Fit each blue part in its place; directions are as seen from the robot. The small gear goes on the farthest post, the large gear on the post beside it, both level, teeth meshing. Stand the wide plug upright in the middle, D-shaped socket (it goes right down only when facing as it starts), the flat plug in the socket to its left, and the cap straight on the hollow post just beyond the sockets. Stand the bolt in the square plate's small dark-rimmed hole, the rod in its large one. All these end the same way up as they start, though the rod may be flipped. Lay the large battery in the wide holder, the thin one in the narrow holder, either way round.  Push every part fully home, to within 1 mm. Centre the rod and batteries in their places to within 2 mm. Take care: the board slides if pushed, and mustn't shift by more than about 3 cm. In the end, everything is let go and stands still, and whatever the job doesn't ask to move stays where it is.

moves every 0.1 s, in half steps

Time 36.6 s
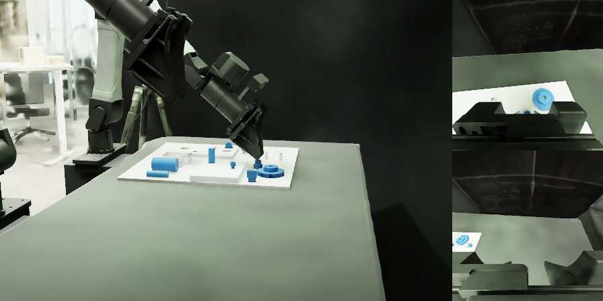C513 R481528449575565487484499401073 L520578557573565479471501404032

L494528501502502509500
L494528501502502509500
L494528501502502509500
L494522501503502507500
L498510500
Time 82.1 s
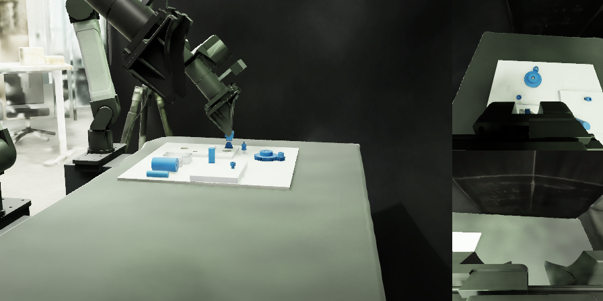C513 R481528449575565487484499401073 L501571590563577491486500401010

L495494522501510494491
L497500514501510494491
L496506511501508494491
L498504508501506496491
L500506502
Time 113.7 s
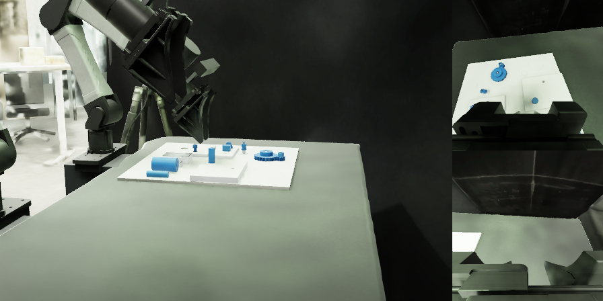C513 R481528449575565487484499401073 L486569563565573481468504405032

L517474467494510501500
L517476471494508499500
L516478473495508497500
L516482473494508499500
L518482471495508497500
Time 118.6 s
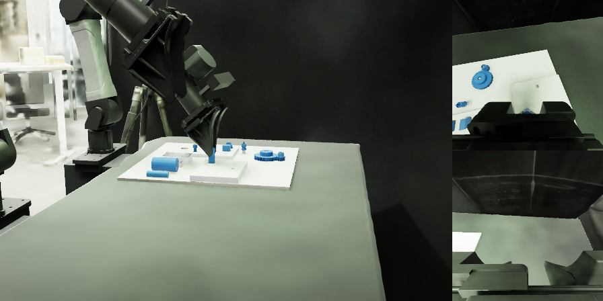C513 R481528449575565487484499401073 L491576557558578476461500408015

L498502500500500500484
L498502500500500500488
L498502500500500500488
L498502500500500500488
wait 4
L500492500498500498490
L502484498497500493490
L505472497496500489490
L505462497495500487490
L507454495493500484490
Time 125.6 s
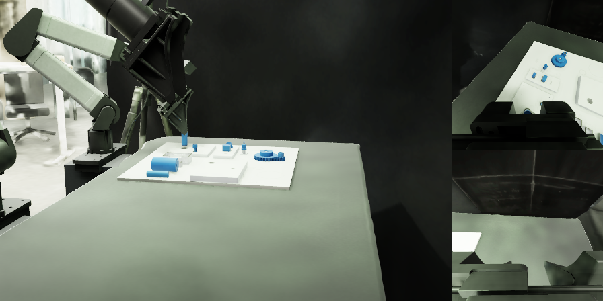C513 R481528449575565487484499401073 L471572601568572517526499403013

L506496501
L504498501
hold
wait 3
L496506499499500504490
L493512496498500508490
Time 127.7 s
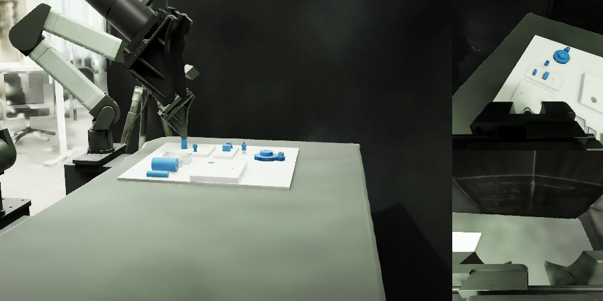C513 R481528449575565487484499401073 L471575601564575516526499403013

L485524495499500506490
L489522496
L493516496502500502490
L498510498502500500490
L498510500
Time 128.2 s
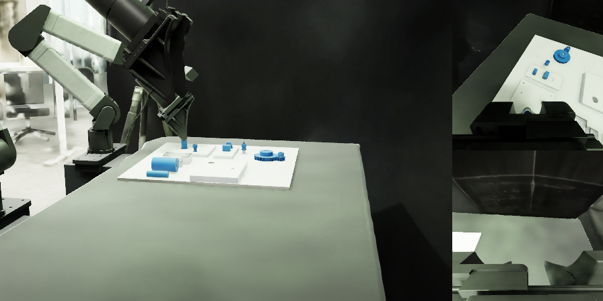C513 R481528449575565487484499401073 L471576601564575516526499403013

L497510497
L502504500500500498490
L506498501501500496490
L504498499
L504500499
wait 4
L504498501502500498518
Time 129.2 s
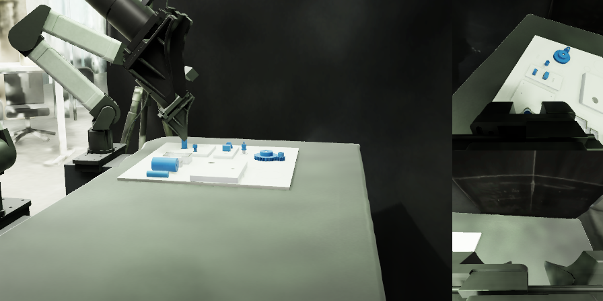C513 R481528449575565487484499401073 L471576601565574516526499403013

L504496501503500497518
L506488501504500493516
L506482501504500491500
L512466503506500483500
L514458503507500479500
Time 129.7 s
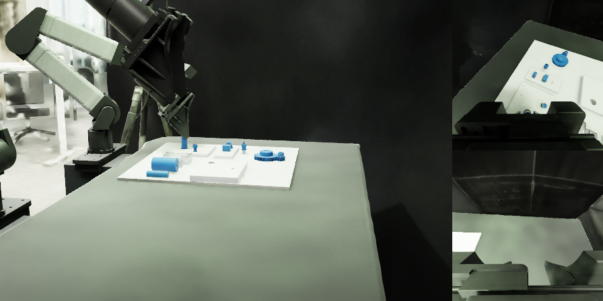C513 R481528449575565487484499401073 L472574601569570518526499403030

L514450503507500475500
L514446503508500473500
L505456485505504485500
L495468466502508498500
L486480442498514508500
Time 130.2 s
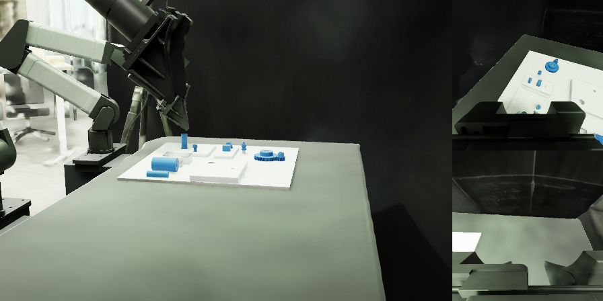C513 R481528449575565487484499401073 L472569597575565515520500402030

L488470432499514506500
L498458442498508500500
L498454442498506500500
L495456438498504502500
L493460429495506503500
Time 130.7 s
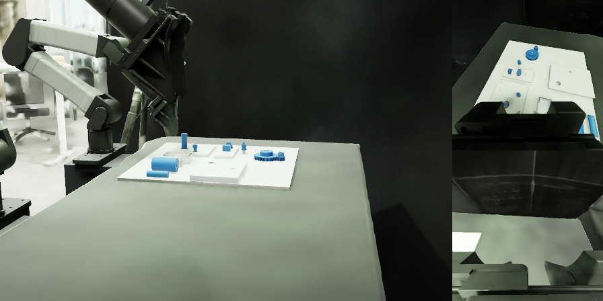C513 R481528449575565487484499401073 L467569583569572504505501400030

L493464427495506503500
L494464425493504505500
L494464423493504505500
L495466421491504504500
L493470419491506504500
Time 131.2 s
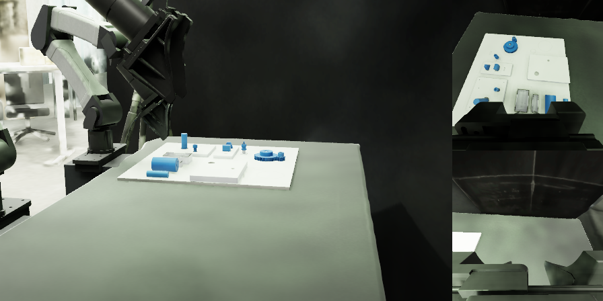C513 R481528449575565487484499401073 L462568566560580495490501400030

L493472421489506506500
L499472440489502502500
L501478449490502500500
L500480451492502500500
L502482451492504500500
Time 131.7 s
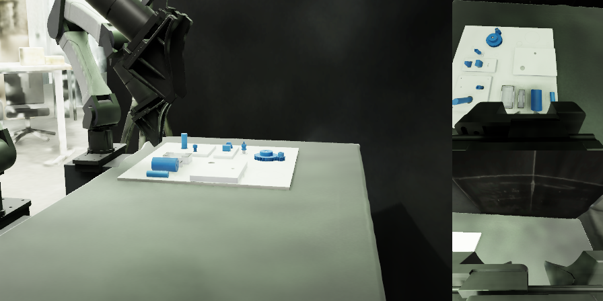C513 R481528449575565487484499401073 L458570556553584492485500401030

L506480454490502498500
L507476457489502496500
L508474463489502496500
L511478468491500496500
L512482472491500494500
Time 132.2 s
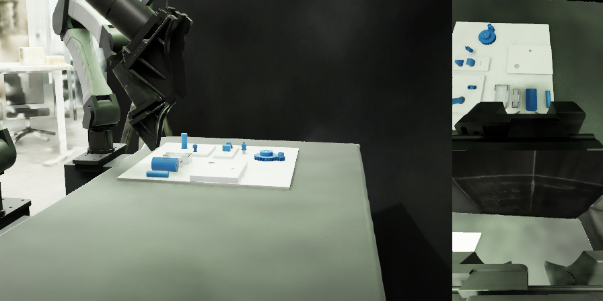C513 R481528449575565487484499401073 L458572553552585490483499401030

L512486474491502494500
L509490477491502494500
L503496484495502497500
L500498490
L497500493
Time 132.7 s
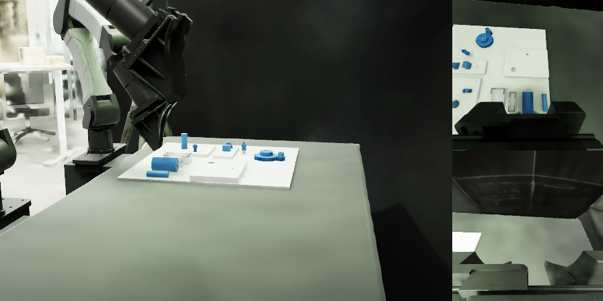C513 R481528449575565487484499401073 L459571551554583487483496402030

L497498493
L497498493
L497498493
L497498493
L499498496
L501498496
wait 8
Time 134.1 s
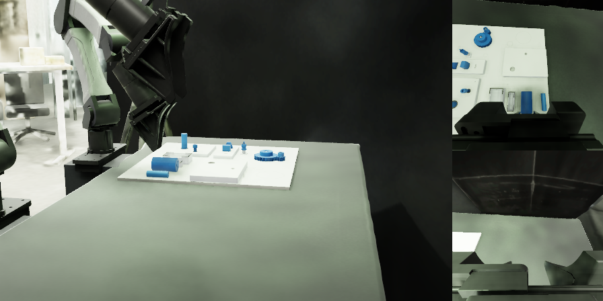C513 R481528449575565487484499401073 L459571550553584487482496402030

L513504495498500500519
L526510491498498500519
L534518493500500500508
L535520499
L523514505
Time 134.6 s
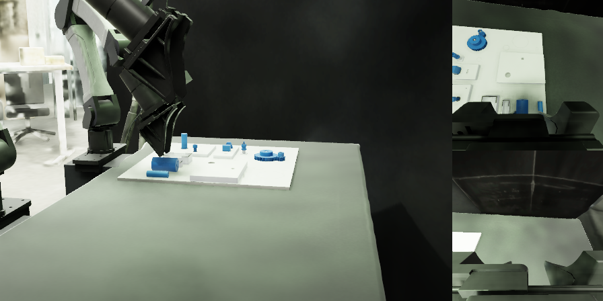C513 R481528449575565487484499401073 L464573546555582484483492402049

L508518512507500506500
L503520515509500506500
L501522515509500508500
L501520515509500506500
L501518515509500506500
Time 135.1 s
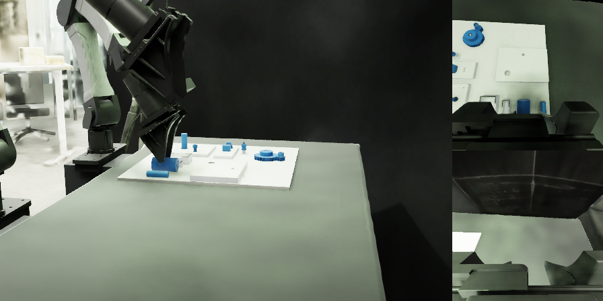C513 R481528449575565487484499401073 L464577547551585487483496402049

L501518515509500506500
L499518514509500506500
L501512513507498504500
L504508511
L504504511
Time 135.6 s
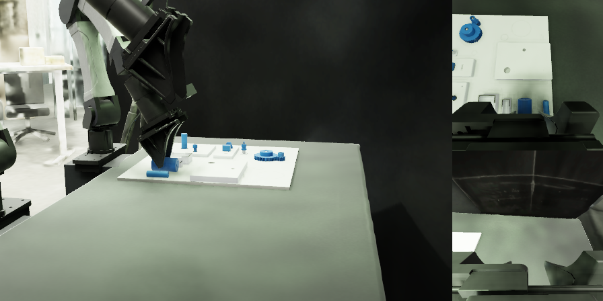C513 R481528449575565487484499401073 L463580548547588491482499402049

L504500509
L504500509
L504500509
L504500509
L504500509
L503500507
L503500507
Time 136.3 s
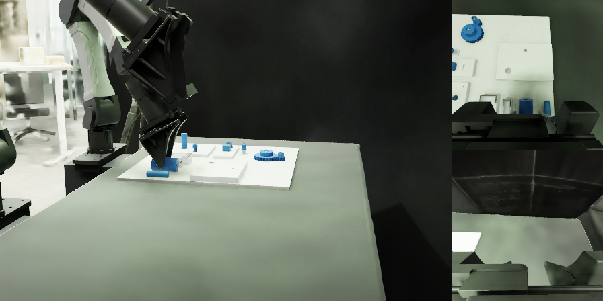C513 R481528449575565487484499401073 L464580549548587491483499401049

L501500504
hold
hold
hold
L500500500500500502460
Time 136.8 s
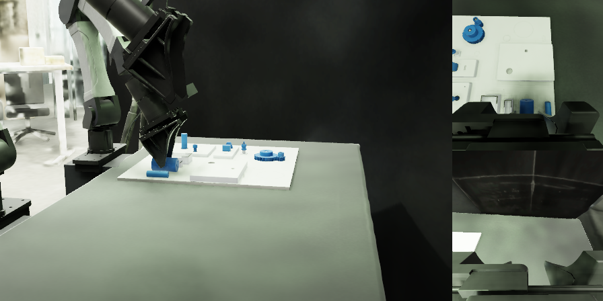C513 R481528449575565487484499401073 L464580549548587492483500401041

L498500500500500502460
L498500500500500502467
L498500498498502500472
L498500498498502500472
L498500498500502502472
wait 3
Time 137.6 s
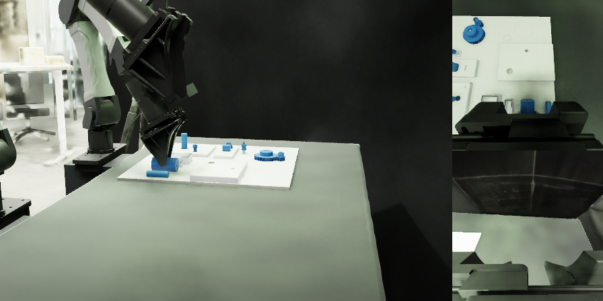C513 R481528449575565487484499401073 L464580549548587492483501401029

hold
L501492496497500497490
L505484495493500494490
L508472491488500489490
L510464490486498487490
L509444496490498490490
L506428499495498493490
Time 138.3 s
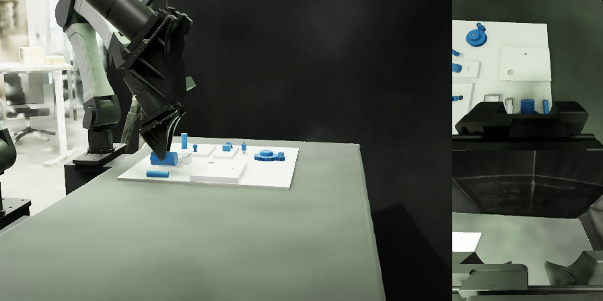C513 R481528449575565487484499401073 L463576550549587489482498402029

L519414527495500493490
L536406551494500489490
L535442573498504489490
L528474568502510492490
L518498557503514495490
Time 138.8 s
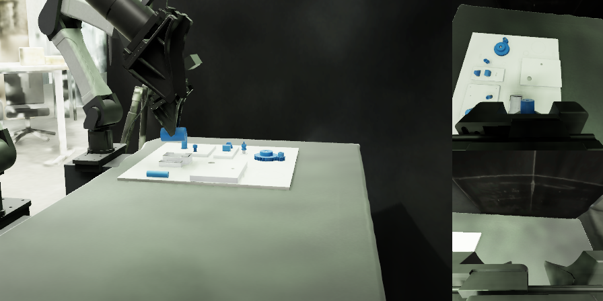C513 R481528449575565487484499401073 L468565563552585491487498401029

L509508543504514499490
L503520533504512499490
L502524527502510498490
L501524525502508498490
L500518518502508498490
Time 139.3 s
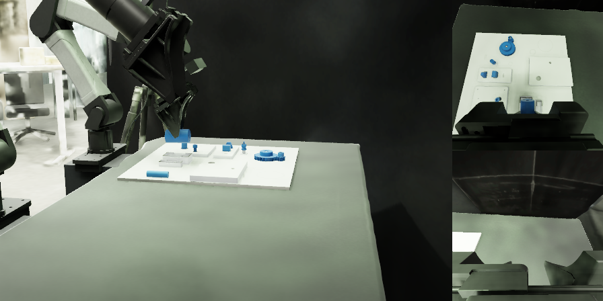C513 R481528449575565487484499401073 L470568570551585491484499401029

L500518508500506498490
L500518502
L500520502
L500518502
L500518502
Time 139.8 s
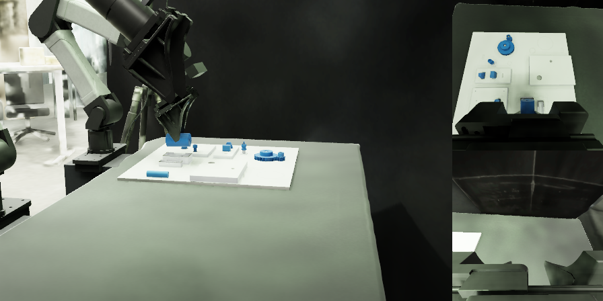C513 R481528449575565487484499401073 L470570571551585489481499402029

L498522502
L497518503
L495514503
L500510502
L500508502
L500508502
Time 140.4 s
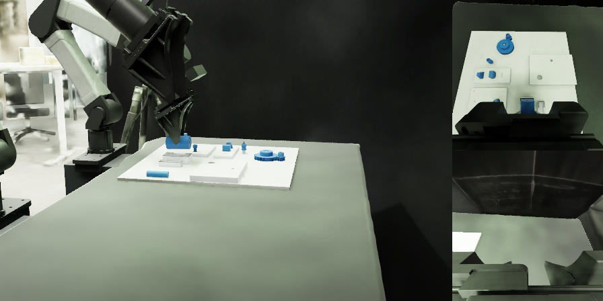C513 R481528449575565487484499401073 L470572571552585489481499402029

L498508502
L498508502
L500504502
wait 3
L498506502502500502490
L496512501503502505490
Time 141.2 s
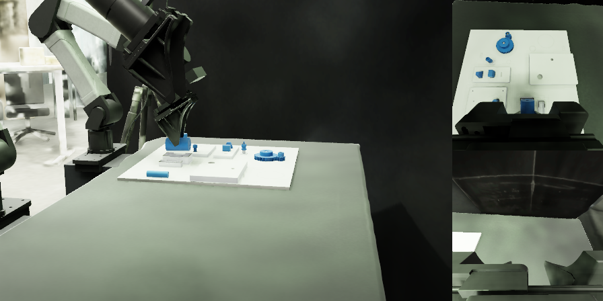C513 R481528449575565487484499401073 L469573571551585489481499402029

L495516503504502509490
L493518503504500509490
L496514501505500507490
L496510501503500505490
L496510501503500507490
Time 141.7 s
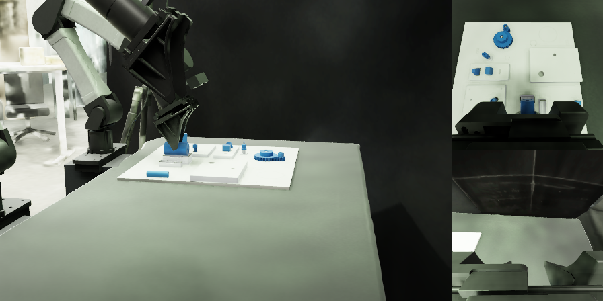C513 R481528449575565487484499401073 L468576571547588491481500402029

L495512503503500507490
L498514502505500507490
L498514502505500507490
L498514502503500507490
L500512502503500507490
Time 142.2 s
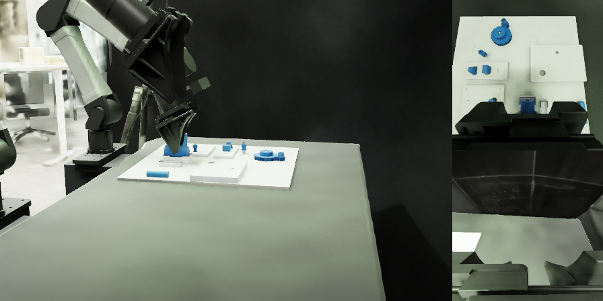C513 R481528449575565487484499401073 L469578571544589492481500402029

L500514500503500507490
L500514500503500507490
L502508500502500502490
L502504498
hold
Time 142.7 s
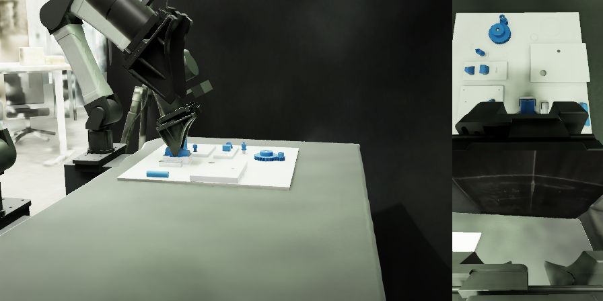C513 R481528449575565487484499401073 L469579571542590492481500402029

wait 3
L502500500502500500515
L502498498500500500515
L504492499499500496515
L508484491496500491500
L513470488491502484500
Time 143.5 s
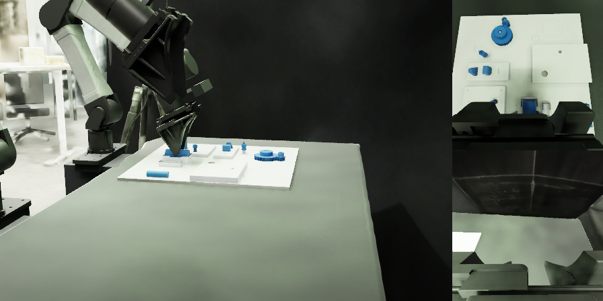C513 R481528449575565487484499401073 L470578572545589494481502402043

L515458489490500479500
L517450489489500475500
L515448489489500473500
L500460471491500484500
L483478453493500494500
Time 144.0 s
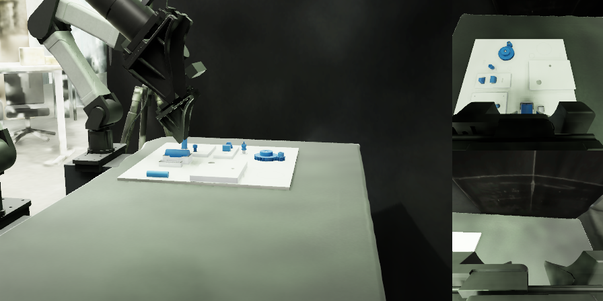C513 R481528449575565487484499401073 L473571570557581489481500402043

L469490434497498503500
L467488427497492503500
L474482429497488503500
L483472427494484499500
L484470421494484499500
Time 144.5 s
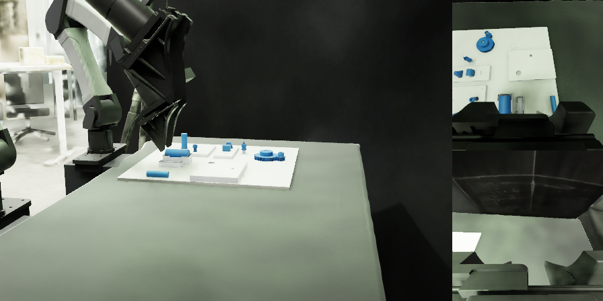C513 R481528449575565487484499401073 L463572556551585487476500403043

L481472418494484499500
L489476436492484498500
L494482443491484496500
L493488449493486496500
L491492449494490499500
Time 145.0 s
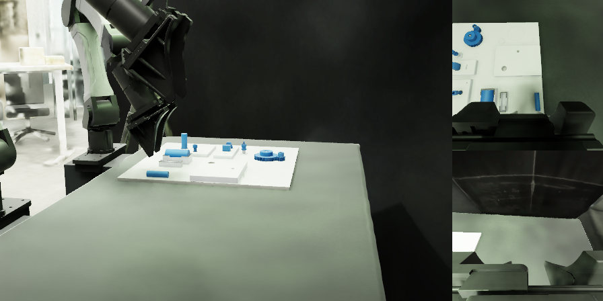C513 R481528449575565487484499401073 L458573544549586489480500402043

L494488454494490499500
L499486459493492496500
L501482465493494496500
L504488472493496496500
L505490475493496494500
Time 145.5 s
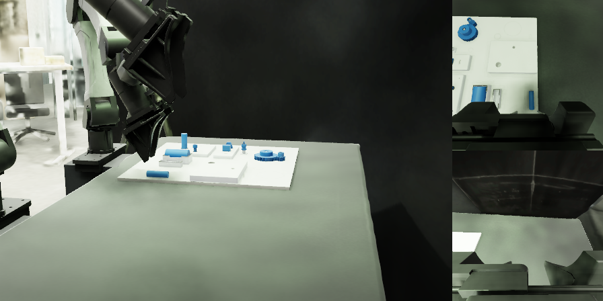C513 R481528449575565487484499401073 L456575540548587491483499401043

L507494477493498494500
L504500480495498497500
L501506486
L500506492
L497504495
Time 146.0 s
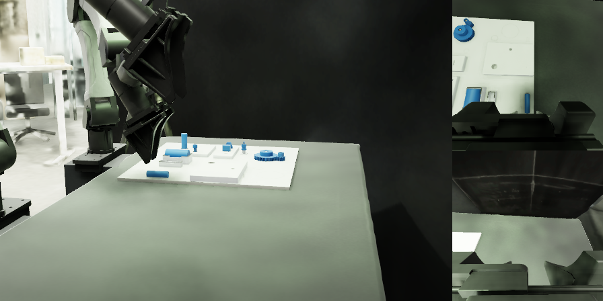C513 R481528449575565487484499401073 L457575537550586489484496401043

L496504499
L494504499
L494504499
L496502499
hold
hold
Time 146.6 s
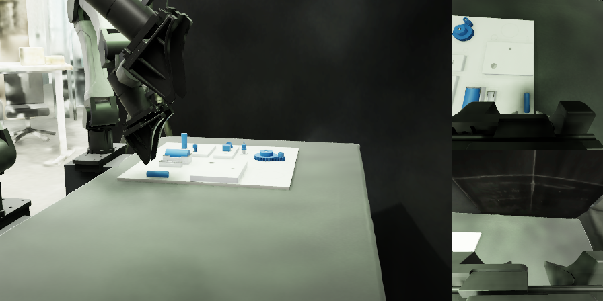C513 R481528449575565487484499401073 L457575537550586489484496401043

hold
hold
hold
L509506496500500498485
L520512492498500498485
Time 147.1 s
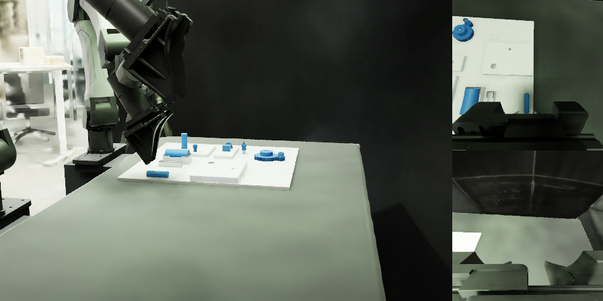C513 R481528449575565487484499401073 L458576536551585488484496401028

L529514490496498499495
L529514496498500500505
L522512501
L509514506503502505500
L500518508507502508500
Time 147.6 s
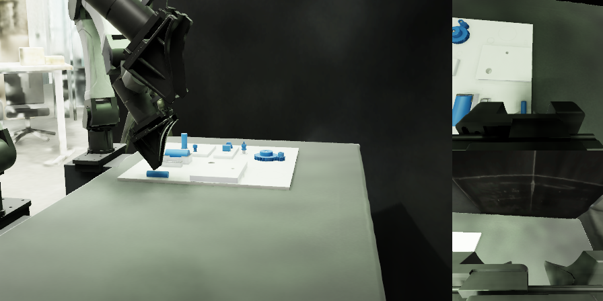C513 R481528449575565487484499401073 L461579534552585488485495401029

L500520508507502508500
L500516508505502507500
L501512506505500505500
L500514508505500505500
L501514506505500505500
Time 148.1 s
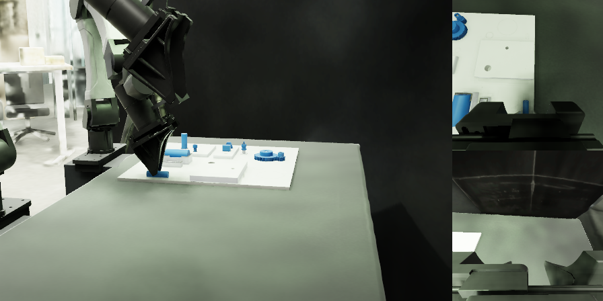C513 R481528449575565487484499401073 L460582536549587492485500401029

L501508504
L503504503
L503500503
L503500503
L503500503
L503500503
L503500503
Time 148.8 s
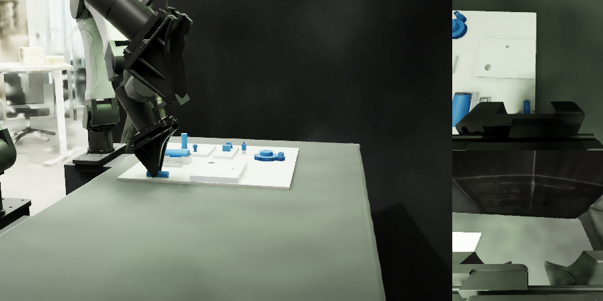C513 R481528449575565487484499401073 L461583536549587493485501401029

hold
hold
hold
hold
hold
